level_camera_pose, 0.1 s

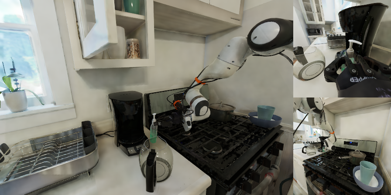R 39 314 667, -98 12 -16, -16 1 99, 26. Camera 453, -1 22 97, 100 4 0
R510579417402512484484501599026

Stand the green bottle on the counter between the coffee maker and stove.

R511580417402512487487500599055
